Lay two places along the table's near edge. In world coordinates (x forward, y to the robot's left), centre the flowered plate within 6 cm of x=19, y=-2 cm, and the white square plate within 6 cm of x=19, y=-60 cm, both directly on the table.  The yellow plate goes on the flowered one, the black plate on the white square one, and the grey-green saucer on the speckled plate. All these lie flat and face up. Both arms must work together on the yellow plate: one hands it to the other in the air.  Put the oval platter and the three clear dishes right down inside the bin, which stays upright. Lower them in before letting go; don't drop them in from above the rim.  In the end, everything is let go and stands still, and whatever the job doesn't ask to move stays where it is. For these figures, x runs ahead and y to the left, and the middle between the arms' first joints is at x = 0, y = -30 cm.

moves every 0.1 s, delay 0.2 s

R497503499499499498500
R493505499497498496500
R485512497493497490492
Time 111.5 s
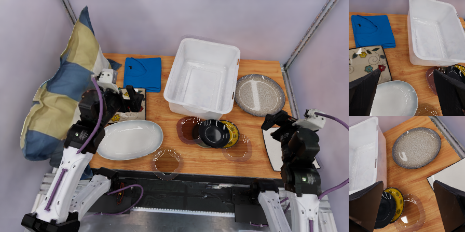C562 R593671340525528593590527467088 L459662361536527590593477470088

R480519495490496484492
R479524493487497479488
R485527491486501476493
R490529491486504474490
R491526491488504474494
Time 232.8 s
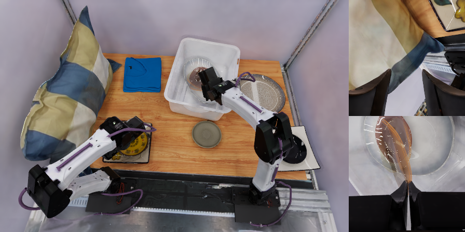C562 R537707401520573565526560424003 L422699322442576529551561440050

R495504527513511497497
R495505524512510497497
R499505516511508496497
R502501513510508496497
R503504509509506496497
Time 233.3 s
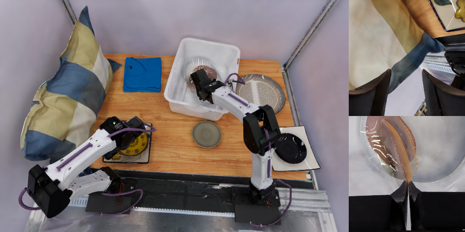C562 R533714407523571566521562425003 L422699322442576529551561440050

R504507506508506496497
R505508504507505495497
R505511502506505495497
R506513501505505494497
R506515500504505494497
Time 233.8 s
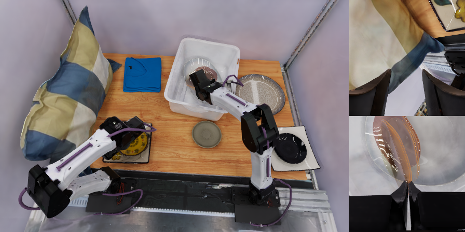C562 R532715410524569569519566427003 L422699322442576529551561440050

R507516499503505493497
R507514498502504493523
R508514497502504493523
R508513496502504493520
R507507497503504493500
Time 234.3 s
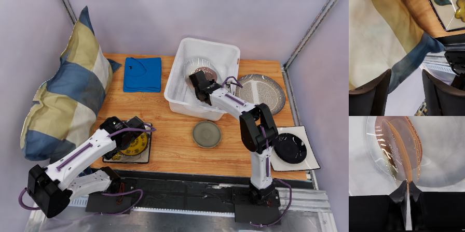C562 R532717411524568570517568428014 L422699322442576529551561440050

R506502499504504494500
R505500500504504494500
R506500500504504494500
R508500502504504495500
R509498503504504496500
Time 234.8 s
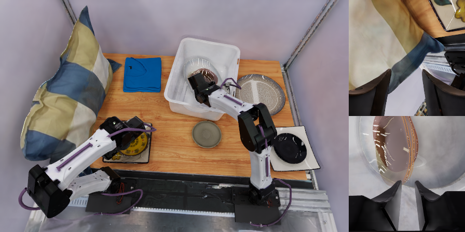C562 R532720409525568569519566427025 L422699322442576529551561440050

R507497504503504498500
R505496503502502499500
R502497502
R500497502
R500498501
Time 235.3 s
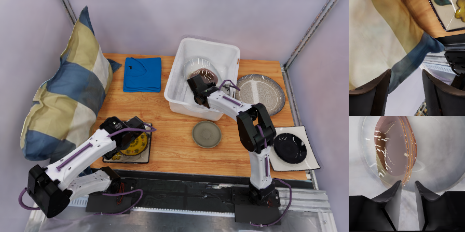C562 R534720409530565570520567429025 L422699322442576529551561440050

R500498501
R499498501
R499498501
R498498500
R498498500
R498498500
R499498500
R499498500
R498499500
R498499500
R498498500
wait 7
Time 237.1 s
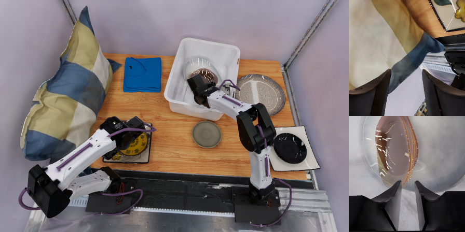C562 R533720409530565570520567429025 L422699322442576529551561440050

hold
R500496497
R499493494
R496483486
R494472480
R496453476
R502435476503501500500
R514426475504499502500
R526429472503496502500
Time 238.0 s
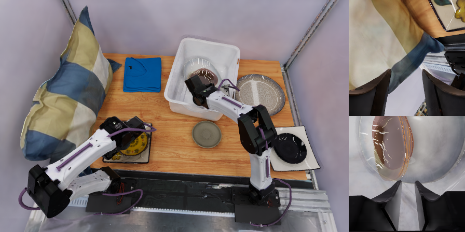C562 R531716404529567568521565427025 L422699322442576529551561440050

R531451464502489503500
R531476457499482503500
R525499465497483502500
R518502469499481504500
R511499470501478506500
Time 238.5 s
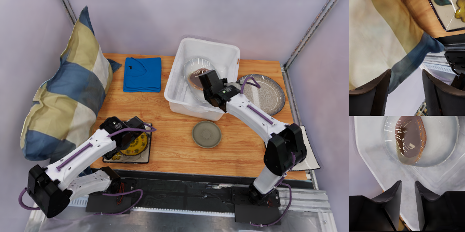C562 R539692392518565574522570432025 L422699322442576529551561440050

R509500473502480506500
R511491472503479507500
R510487471505477509500
R508495473503479507500
R510496469503477507500
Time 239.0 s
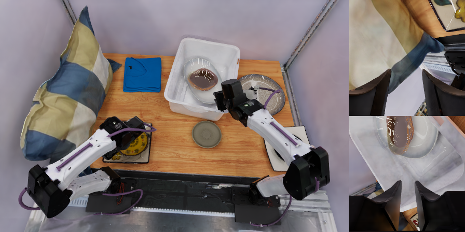C562 R546691380499567574530571436025 L422699322442576529551561440050

R507494468503475508500
R506499471503478506500
R508497467503476507500
R507497462503474507500
R507501466501477506500
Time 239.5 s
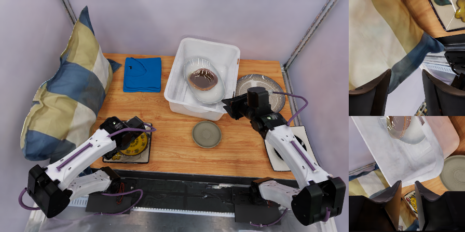C562 R553688369477564574534576445025 L422699322442576529551561440050

R508502461501475506500
R506503457500472507500
R505506461499475507500
R507505457500474507500
R504504452500471509500
